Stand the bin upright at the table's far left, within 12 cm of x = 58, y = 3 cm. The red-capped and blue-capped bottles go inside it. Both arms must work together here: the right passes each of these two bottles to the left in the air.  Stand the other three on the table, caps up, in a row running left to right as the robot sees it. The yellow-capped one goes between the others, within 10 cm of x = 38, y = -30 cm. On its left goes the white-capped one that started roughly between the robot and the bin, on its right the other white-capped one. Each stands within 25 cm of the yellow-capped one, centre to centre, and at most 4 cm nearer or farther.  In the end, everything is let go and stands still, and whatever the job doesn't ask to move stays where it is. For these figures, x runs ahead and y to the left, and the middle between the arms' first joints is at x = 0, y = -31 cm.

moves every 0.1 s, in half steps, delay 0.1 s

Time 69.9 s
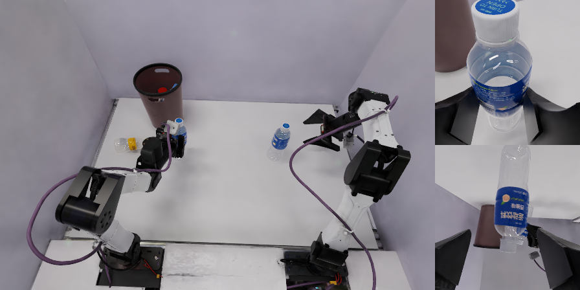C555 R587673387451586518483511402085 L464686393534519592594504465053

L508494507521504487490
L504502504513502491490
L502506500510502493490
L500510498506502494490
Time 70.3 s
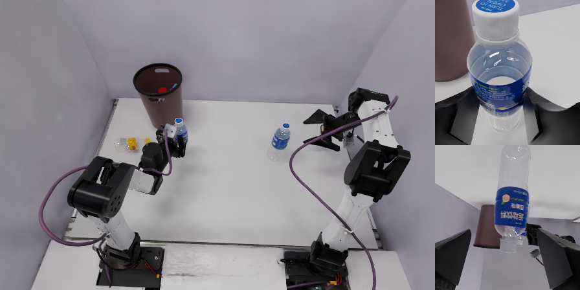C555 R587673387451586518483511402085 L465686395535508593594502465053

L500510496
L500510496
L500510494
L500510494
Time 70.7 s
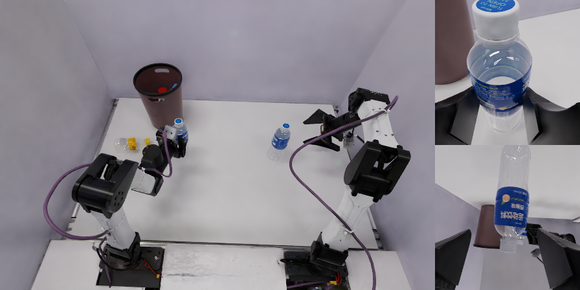C555 R587673387451586518483511402085 L465686395535505594594502465053

L500510494
L500510496
L500508496
L502508496
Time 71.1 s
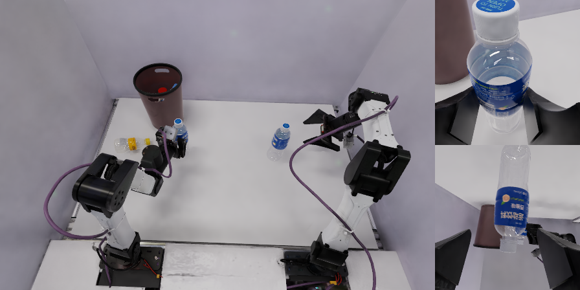C555 R587673387451586518483511402085 L465686395535504594594502465053

L502508496
L502508498
L502508498
L502508498
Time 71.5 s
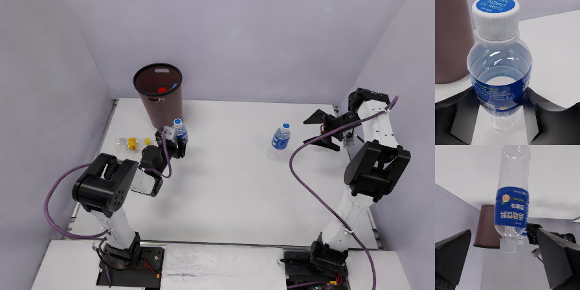C555 R587673387451586518483511402085 L465686395536504593593501464053

L502508498
L502508498
L502508498
L502508498
L500508498
L502506498
L500506498
L500506498
L500506500
L500506498
L500506498
L498506500
L500506500
L500506500496500502534
L500506498496500502534
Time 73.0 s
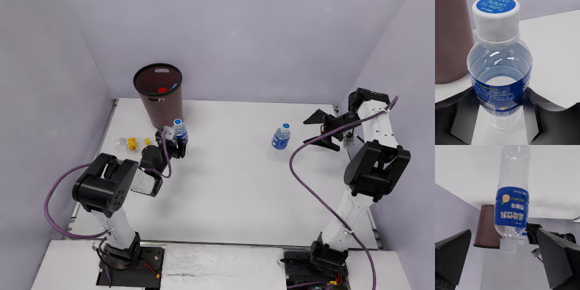C555 R587673387451586518483511402085 L465687394536504593593501464055

L498504500498500502528
L501466510512498497500
L501444516522498495500
L503442518522498495500
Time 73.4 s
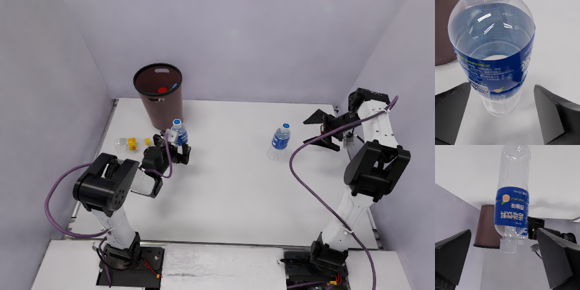C555 R587673387451586518483511402085 L464695392536516592593499463086

L499444518522498495500
L496442504520498495500
L489442491518498497500
L481440455514498497500
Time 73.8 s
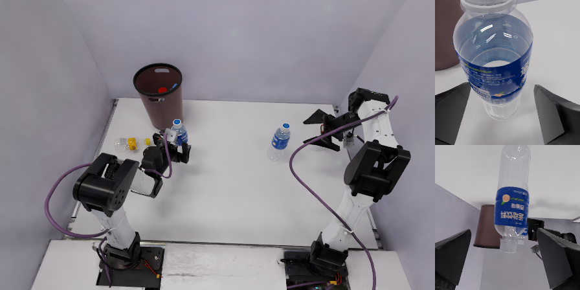C555 R587673387451586518483511402085 L465692393536511592593500463086

L469446424510498497500
L459464418500500504500
L456484431493502510500
L449512457479504523500
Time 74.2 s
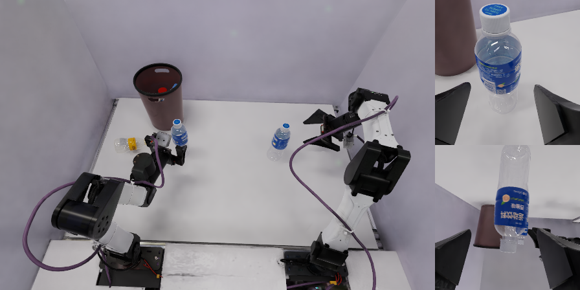C555 R587673387451586518483511402085 L461679384536502593593501464086

L450542469466508536500
L447564483453514547500
L448562497447518551500
L444556507445522556500
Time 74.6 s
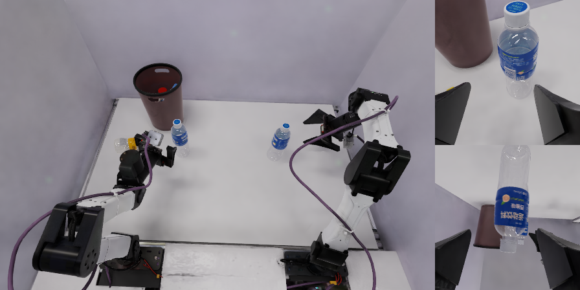C555 R587673387451586518483511402085 L452678381535514593592511463086

L442558506442524558500
L438568502438528562500
L432576500432530564500
L426580499426532567500
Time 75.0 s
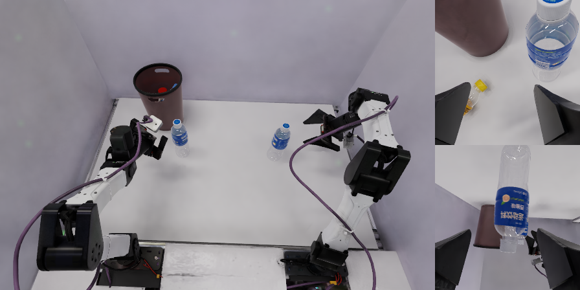C555 R587673387451586518483511402085 L441678388533540585585527454086

L420574497424534567500
L418568495424536567500
L413566489422534569500
L413564483422534571500
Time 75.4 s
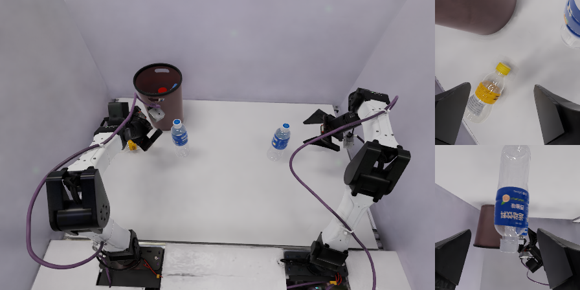C555 R587673387451586518483511402085 L430682396526571566567536435086

L415560479420534571500
L422554475422534569500
L430548470424534567500
L444540463432532558500
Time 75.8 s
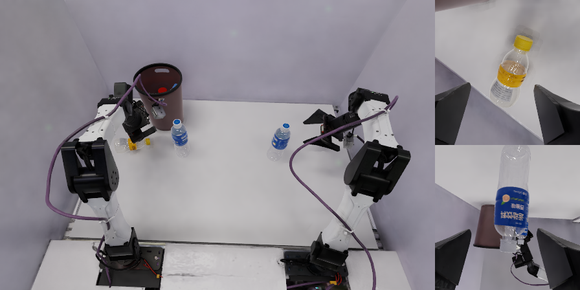C555 R587673387451586518483511402085 L418688403506591541547534418086

L461534458439530552500
L475524455448524539500
L481516459458518531500
L488510463467512520500
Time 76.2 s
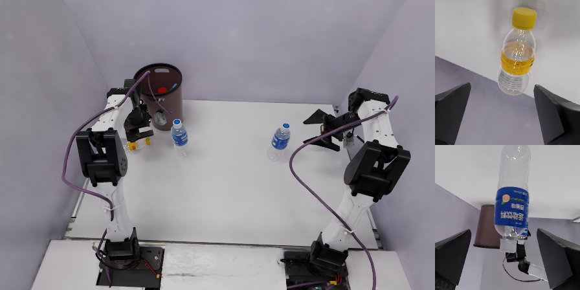C555 R587673387451586518483511402085 L413692404489597522530524408086

L490508465475508514500
L496508466479506509500
L498510470480506505500
L502510472482504505500
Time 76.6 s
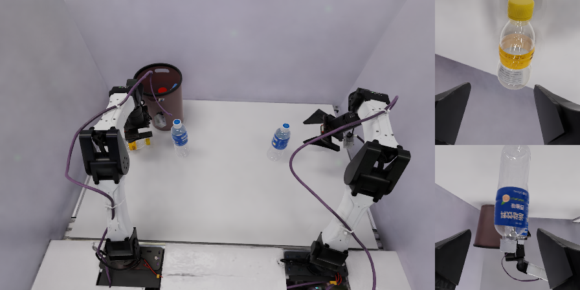C555 R587673387451586518483511402085 L411692403484597517526521406086

L502510474484504503500
L502510476486504503500
L503508482488502501500
L499506488492502501500
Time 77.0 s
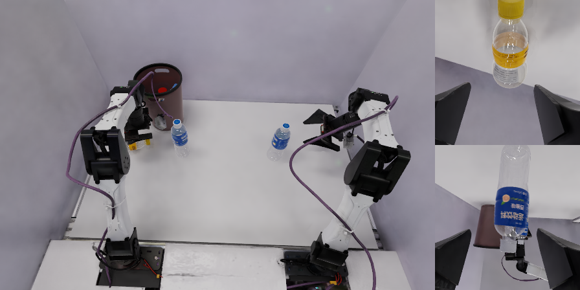C555 R587673387451586518483511402085 L412693401483598513525517405086

L500504494
hold
hold
hold
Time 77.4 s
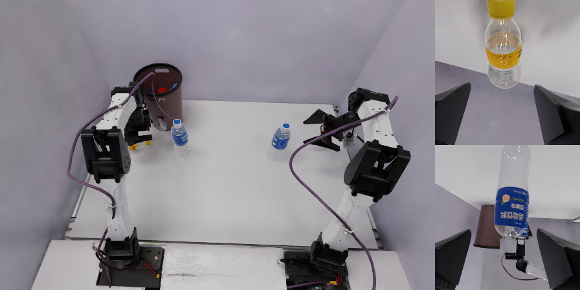C555 R587673387451586518483511402085 L412694399483598510524514404086

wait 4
L500512504
L502528504
L500554506
L498580506
L497584508
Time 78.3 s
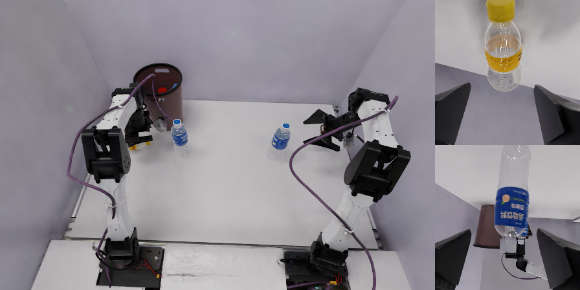C555 R587673387451586518483511402085 L412696399483598510524514404086

L493580512
L493568512
L491554511
L492544506
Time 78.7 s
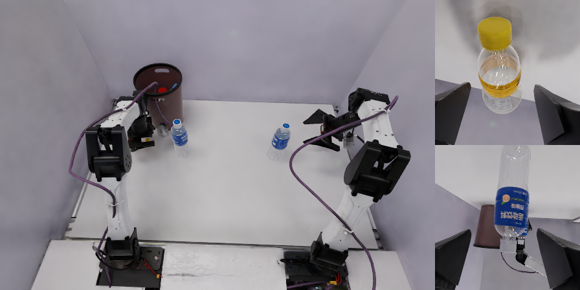C555 R587673387451586518483511402085 L412706400483598509523513404086

L492540504
L494536500
L494532496
L496528494
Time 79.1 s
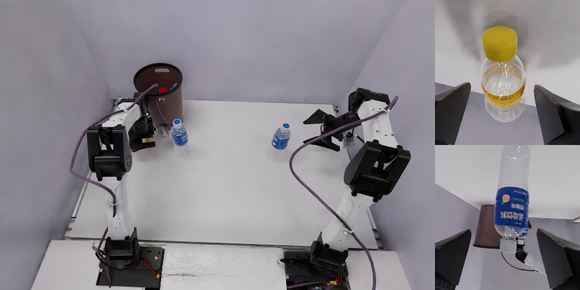C555 R587673387451586518483511402085 L412708402483598511523515404086

L496524494
L496524492
L496524492
L496520492
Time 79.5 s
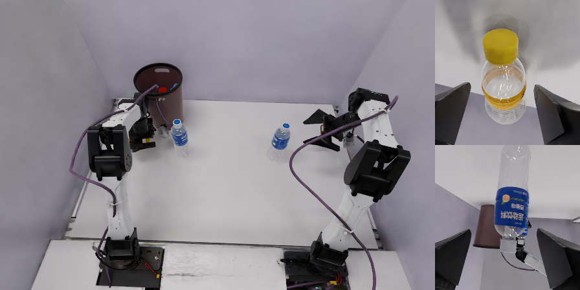C555 R587673387451586518483511402086 L412709402483598511523515404086

L496514496
L496504500
L496498500
L496498498
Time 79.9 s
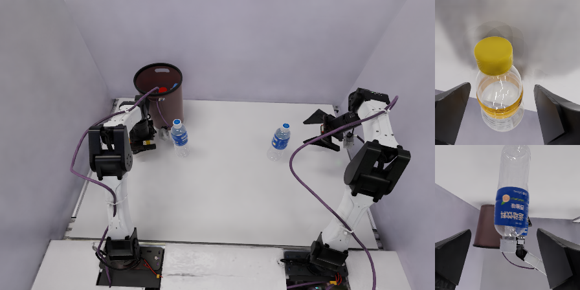C555 R587673387451586518483511402086 L412712401483598510523514404086

L498498498
hold
hold
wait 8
L500498500502498500460
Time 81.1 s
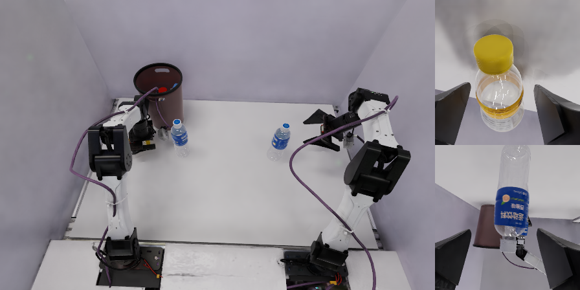C555 R587673387451586518483511402086 L411712401483598510523514404086

L500496500502498500460
L500498500502498500462
L500498500500498500482
L500498500500498500482
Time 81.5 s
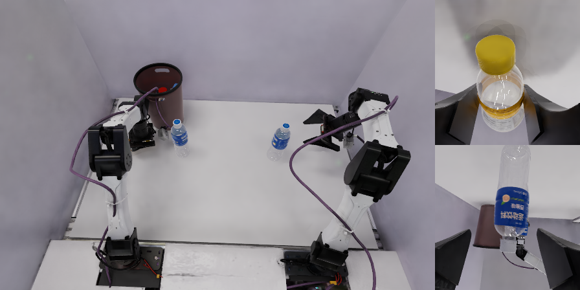C555 R587673387451586518483511402086 L411712401483598510523514404055

L500498500500498500482
L500482500
L500468500
L500436500
L498406498504498498490
L497388488513492483490
L496380470518486471490
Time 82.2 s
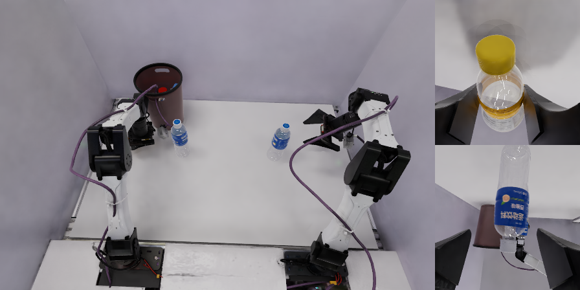C555 R587673387451586518483511402086 L411707401483598509524513404055

L520376437527480452490
L547382413530476440490
L596404396532478432490
L632416408538480430490
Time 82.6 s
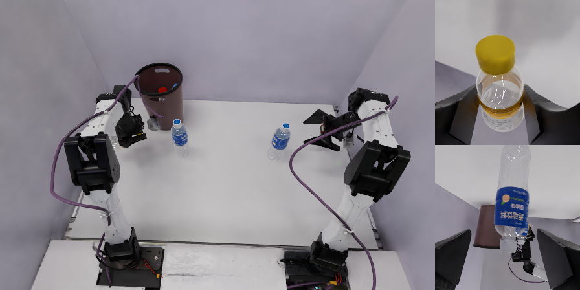C555 R587673387451586518483511402086 L411690390499598519537518409055

L657436422540482431490
L670446437542482433490
L688454458542486433490
L693458472542486433490
